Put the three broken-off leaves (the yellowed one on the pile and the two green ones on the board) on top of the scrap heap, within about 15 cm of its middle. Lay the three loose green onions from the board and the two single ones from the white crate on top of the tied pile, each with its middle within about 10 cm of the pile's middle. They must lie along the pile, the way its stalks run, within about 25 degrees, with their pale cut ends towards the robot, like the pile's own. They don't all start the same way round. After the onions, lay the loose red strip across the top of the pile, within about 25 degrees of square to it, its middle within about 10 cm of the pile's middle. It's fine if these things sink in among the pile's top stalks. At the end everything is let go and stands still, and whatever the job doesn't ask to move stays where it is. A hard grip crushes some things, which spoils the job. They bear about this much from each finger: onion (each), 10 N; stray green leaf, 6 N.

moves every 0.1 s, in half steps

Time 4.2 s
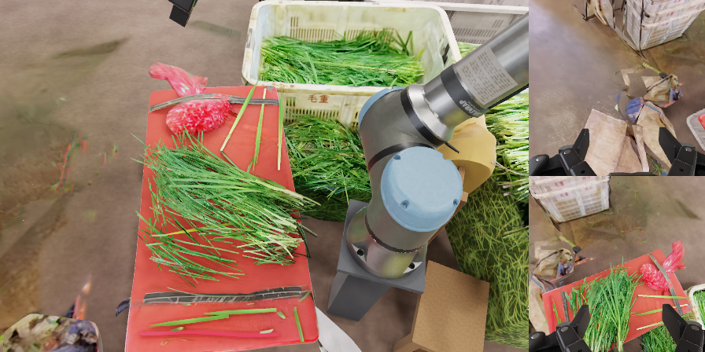C556 R475574368457589515527497596088 L418570166454587514529501596088

R510522487497502492460
R523542474495502487460
R541578452490504475460
R553598441490506467460
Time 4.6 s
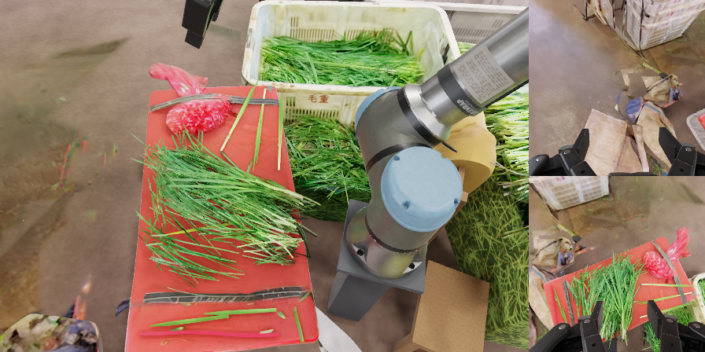C556 R479581364464592513528498596057 L418570166454587514529501596088

R560614430488506461472
R561616429485506461484
R556606436486506465500
R551594442487508470500
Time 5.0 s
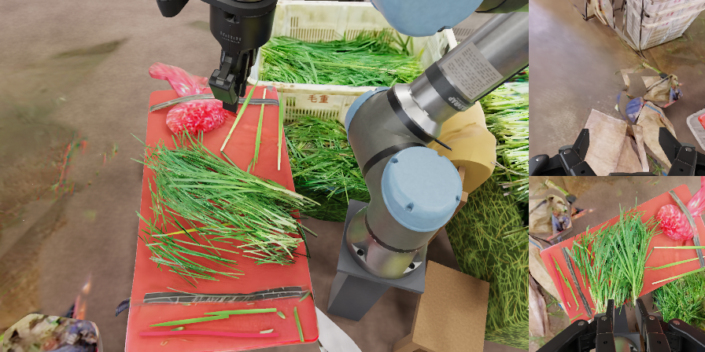C556 R491603350490599504532499595029 L418570166454587514529501596088

R538570458492504476500
R528552468494504482500
R513526485497502490500
R505512493
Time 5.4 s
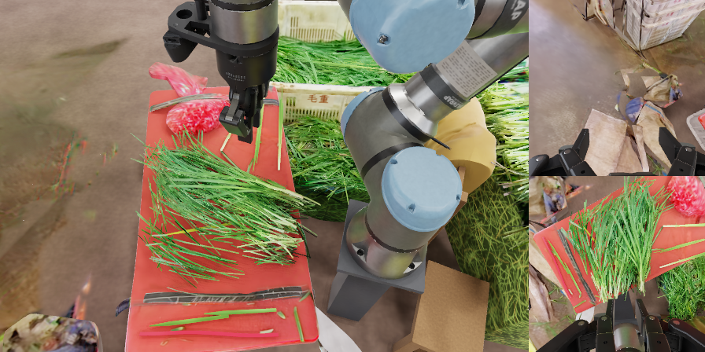C556 R495612345500600500534500594029 L418570166454587514529501596088

hold
hold
hold
R497522480498494501495
R495544458498490501495
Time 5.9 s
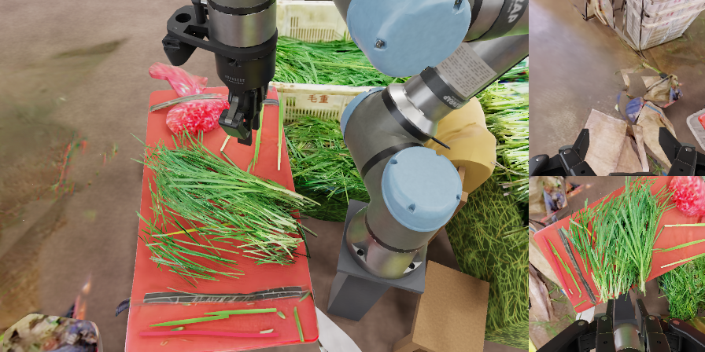C556 R495614343500600500532500595027 L418570166454587514529501596088

R494582424500482500495
R490600406500478500500
R489618392500472500500
R488618390500472500500
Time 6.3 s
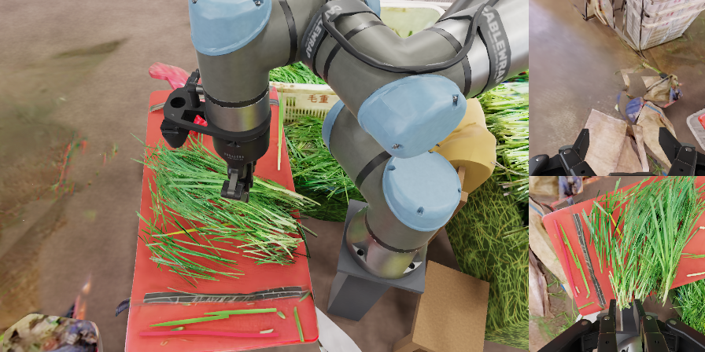C556 R493632326500600500518500598024 L418570166454587514529501596088

R490622386502472499500
R488620387502474499500
R489624395500476500500
R488626400500476500500
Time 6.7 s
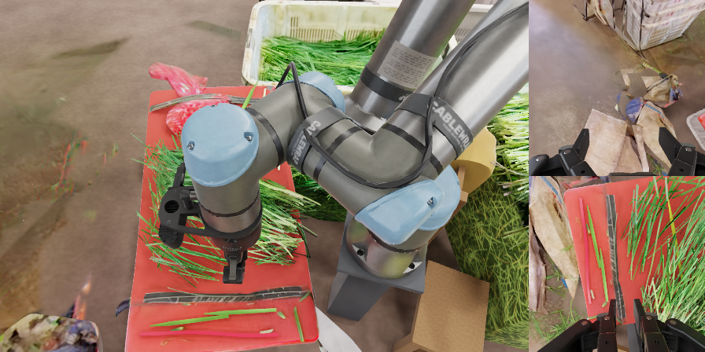C556 R491654305500600500502500600024 L418570166454587514529501596088

R493628427500482500500
R497624451502488499500
R501600482
R501576492
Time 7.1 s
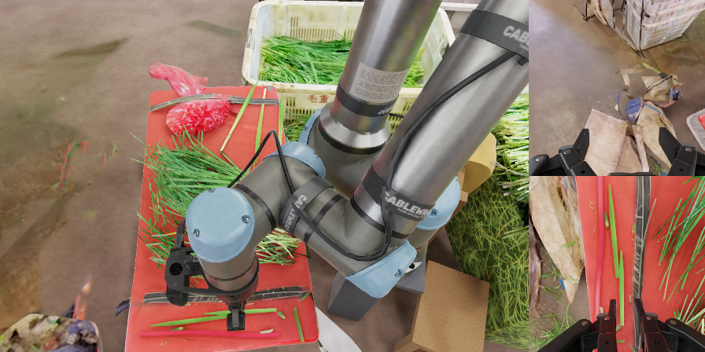C556 R490675297500600500495500600024 L418570166454587514529501596088

R502536499
R500516500
R500500500
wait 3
R489512499500498500494
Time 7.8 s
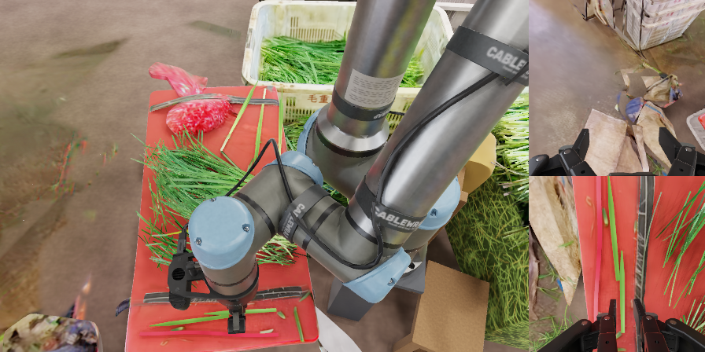C556 R490678297500600500495500600024 L418570166454587514529501596088

R478524497500498500494
R479534496500498500495
R489532499
R498522501
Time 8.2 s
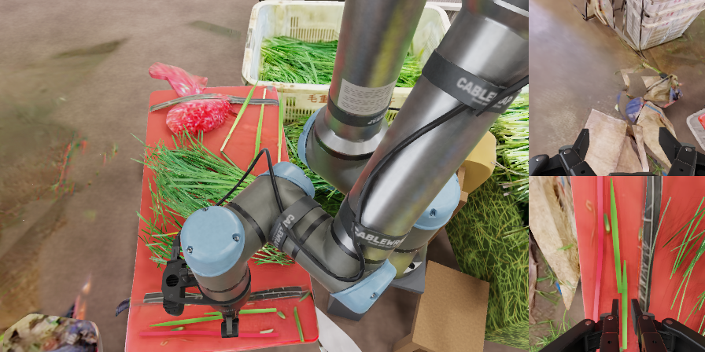C556 R487683296500600500494500600018 L418570166454587514529501596088

R500510503
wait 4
R500502500
R500504500
hold
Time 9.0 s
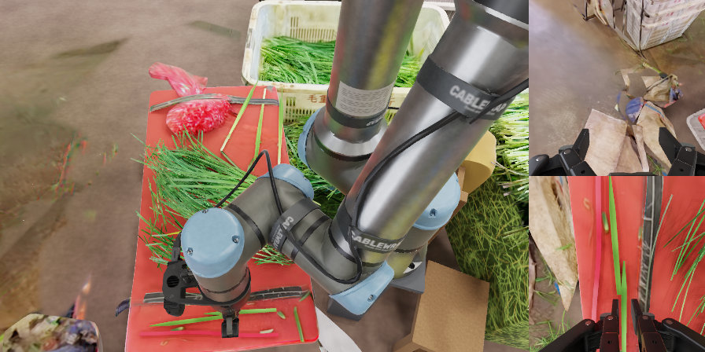C556 R487684296500600500494500600018 L418570166454587514529501596088

hold
R500502500
R500504500
R501504502
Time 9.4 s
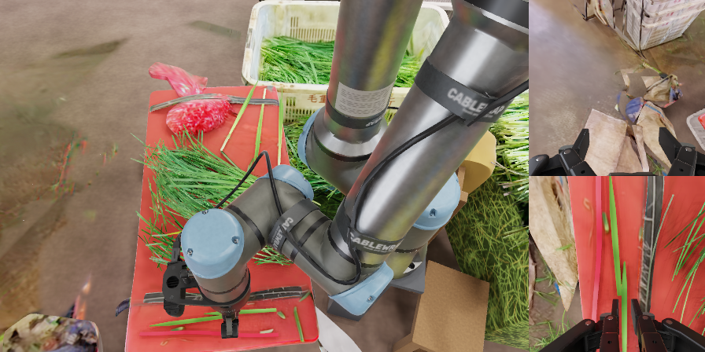C556 R487685296500600500494500600018 L418570166454587514529501596088

hold
R501502502
R500502500
R500504500
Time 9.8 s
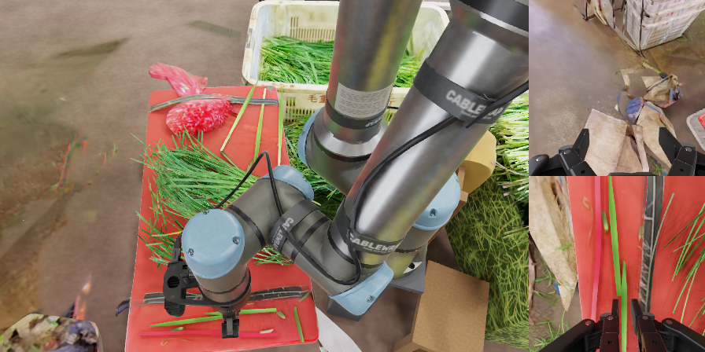C556 R487685296500600500494500600018 L418570166454587514529501596088

hold
R500504500
hold
hold
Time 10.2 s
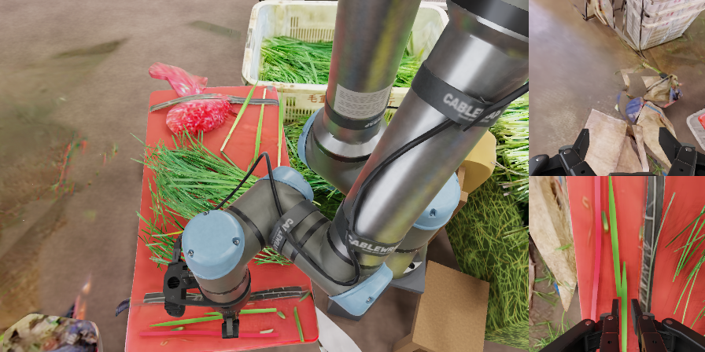C556 R487686296500600500494500600018 L418570166454587514529501596088

R500502500
R500504500
R500504500
hold
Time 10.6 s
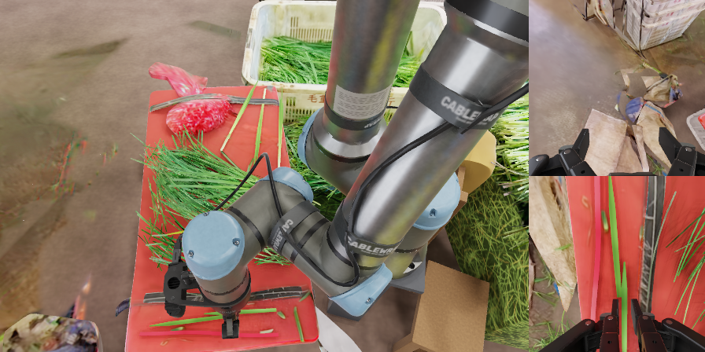C556 R487686296500600500494500600018 L418570166454587514529501596088

R500502500
R500504500
hold
hold
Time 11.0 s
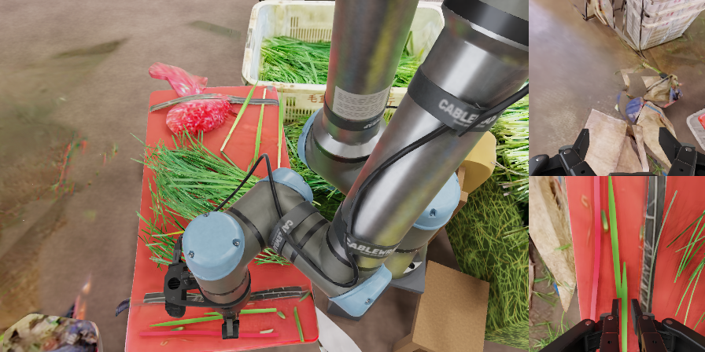C556 R487687296500600500494500600018 L418570166454587514529501596088

R500502500
hold
R500504500
hold
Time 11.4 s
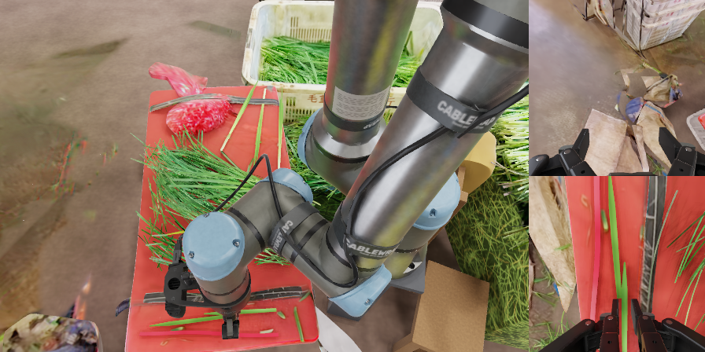C556 R487687296500600500494500600018 L418570166454587514529501596088

R500504500
hold
R500504500
hold
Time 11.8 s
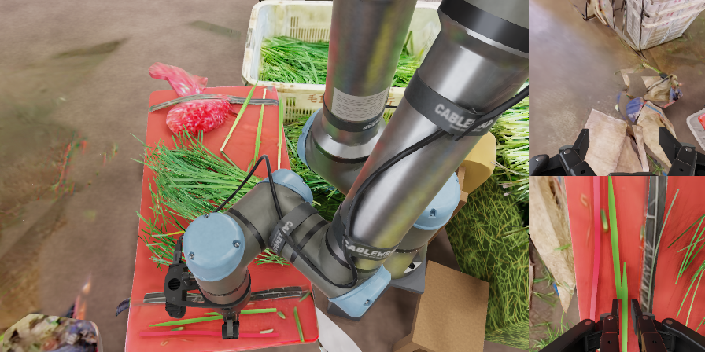C556 R487687296500600500494500600018 L418570166454587514529501596088

hold
R500502500
R500504500
R500504500
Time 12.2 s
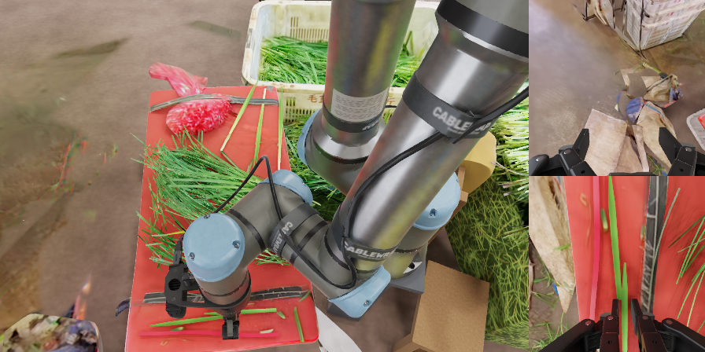C556 R487688296500600500494500600018 L418570166454587514529501596088

hold
R500502500
R500504500
hold
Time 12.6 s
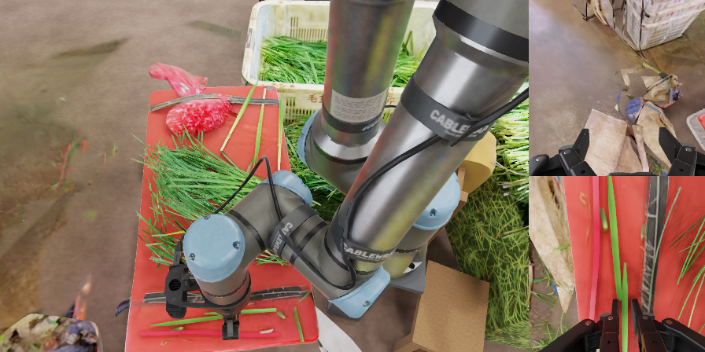C556 R487688296500600500494500600018 L418570166454587514529501596088

hold
R500500500
R500500500
hold
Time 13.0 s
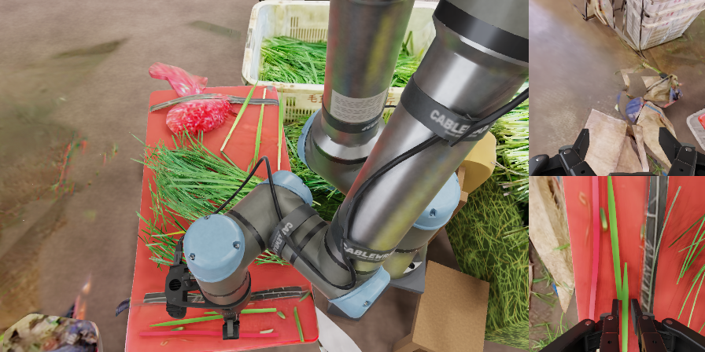C556 R487688296500600500494500600018 L418570166454587514529501596088

hold
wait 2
R502496499
R503496500
R507496499
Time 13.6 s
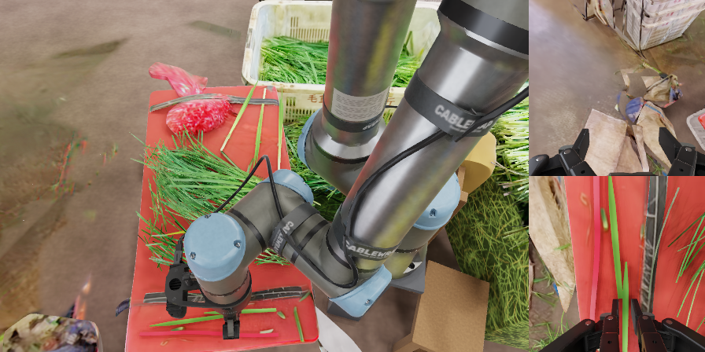C556 R487688296500600500494500600018 L418570166454587514529501596088

R511500501
R508500501
hold
hold
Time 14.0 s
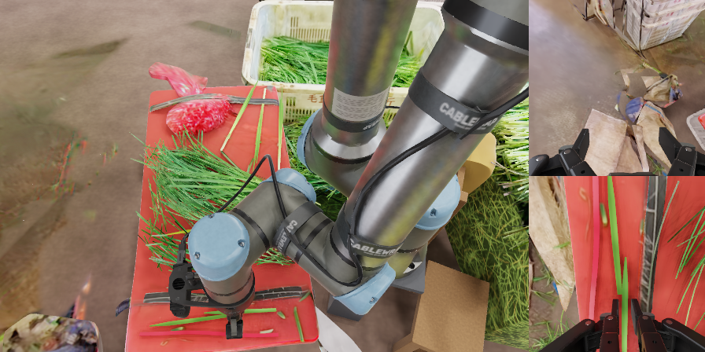C556 R488688296500600500494500600018 L418570166454587514529501596088

hold
hold
R499502498
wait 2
R500502500
R500504500
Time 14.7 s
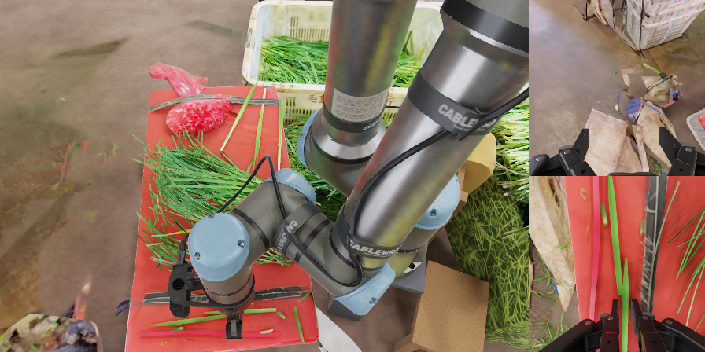C556 R488688296500600500494500600018 L418570166454587514529501596088

R500504500
hold
R501504502
R501504502
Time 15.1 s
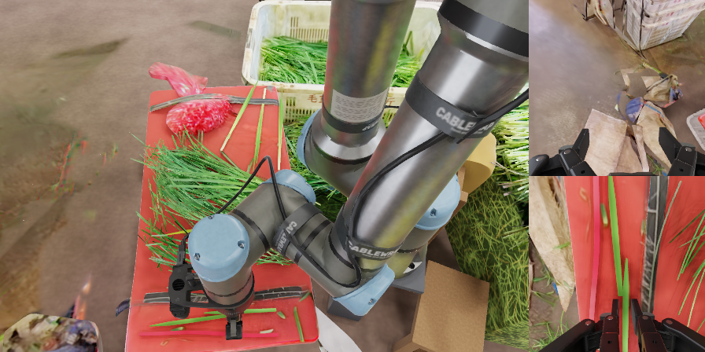C556 R488688296500600500494500600018 L418570166454587514529501596088

R501504502
R500500500
R500500500
R501494502
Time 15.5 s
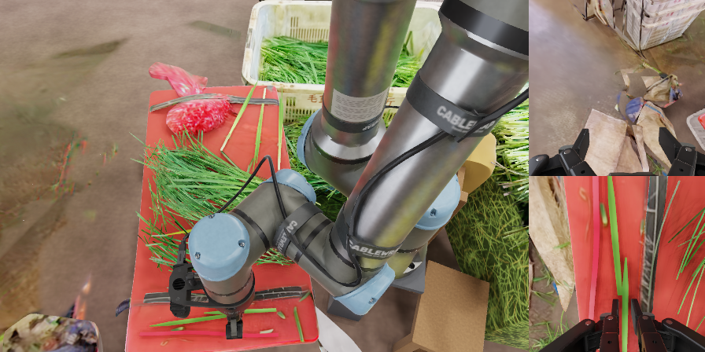C556 R488688296500600500494500600018 L418570166454587514529501596088

hold
hold
hold
hold
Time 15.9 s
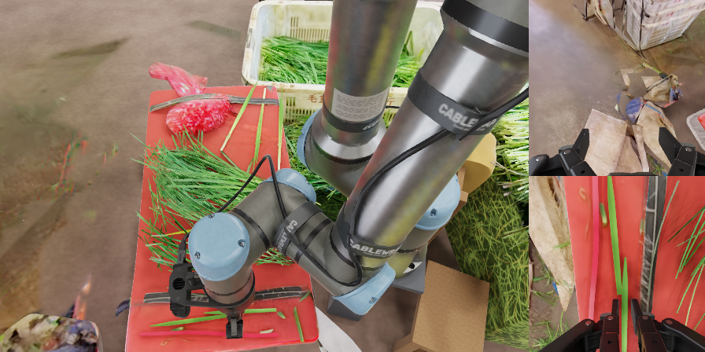C556 R488688297500600500494500600018 L418570166454587514529501596088

R499502498500500500488
R499502498500500500488
R499502498500500500488
hold
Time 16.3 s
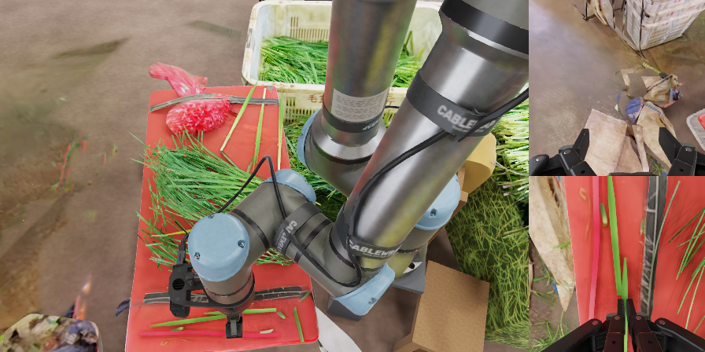C556 R488688296500600500494500600006 L418570166454587514529501596088

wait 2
R500480500
R500456500
R501422512
R504406525
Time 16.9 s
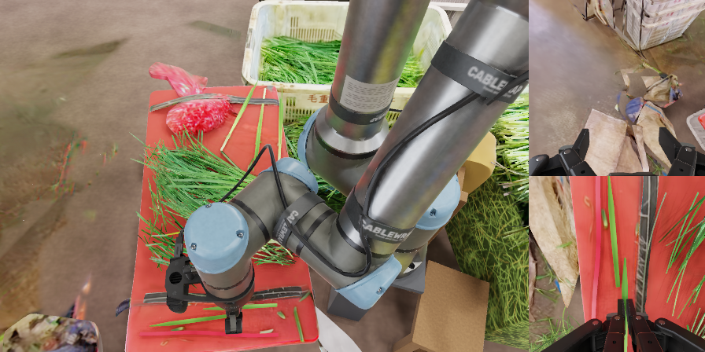C556 R488681297501600501494499600006 L418570166454587514529501596088

R506416536
R506436536
R504470525
R502486509
